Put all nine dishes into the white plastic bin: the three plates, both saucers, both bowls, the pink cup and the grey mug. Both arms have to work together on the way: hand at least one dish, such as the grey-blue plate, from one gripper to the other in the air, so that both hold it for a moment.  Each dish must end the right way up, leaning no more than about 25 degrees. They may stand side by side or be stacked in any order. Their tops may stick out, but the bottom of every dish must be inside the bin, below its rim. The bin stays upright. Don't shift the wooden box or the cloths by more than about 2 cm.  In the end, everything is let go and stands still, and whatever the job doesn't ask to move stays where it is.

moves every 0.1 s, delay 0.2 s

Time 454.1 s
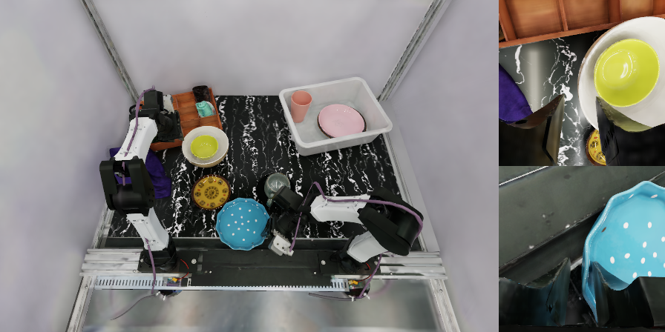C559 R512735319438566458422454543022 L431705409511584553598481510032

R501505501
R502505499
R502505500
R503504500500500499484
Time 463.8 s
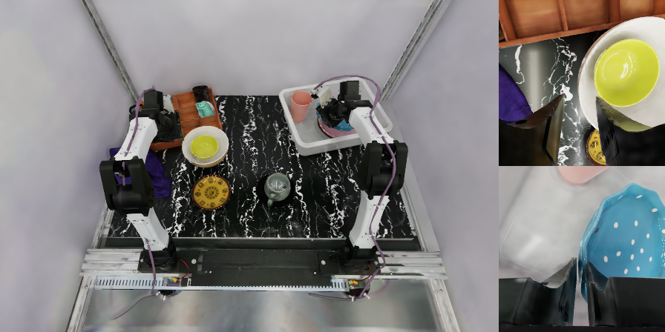C559 R576708432471574560571475565009 L431705409511584553598481510032

R520484519509516493492
R519484519509516493492
R519486518509516492492
R519489517508516492492
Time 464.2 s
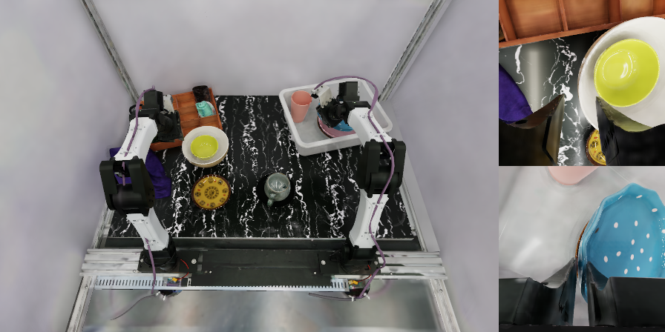C559 R577709434474574562574474562009 L431705409511584553598481510032

R520490516507515492492
R519490514507514492492
R518488512506513492492
R518486512507513492492
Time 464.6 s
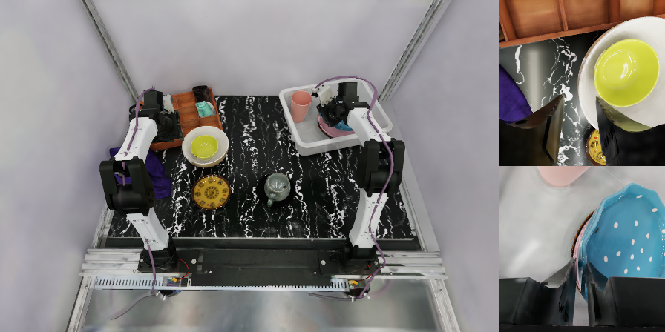C559 R578710436476573564576473559009 L431705409511584553598481510032

R517484511507512492492
R517484511507512492492
R517485510506511492492
R515487508505510493492
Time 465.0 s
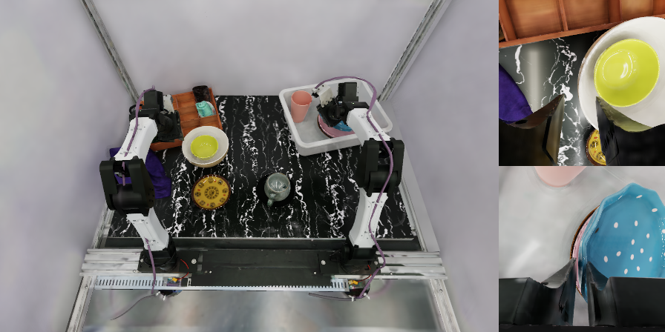C559 R578711436478573565577473557009 L431705409511584553598481510032

R513488506504508493492
R512490504503507494492
R511491503503505495492
R509491502502504496492
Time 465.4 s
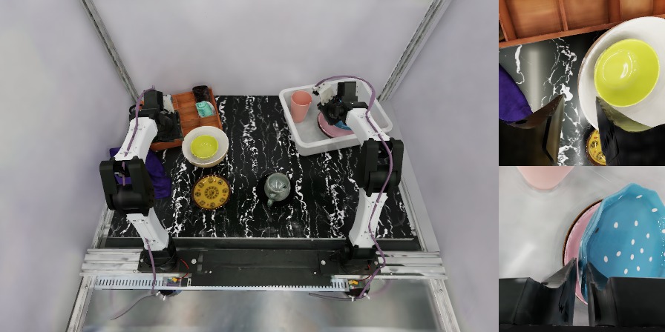C559 R580710438483572568579469552009 L431705409511584553598481510032

R507492501502502497492
R504492501
R502493501
R501492501
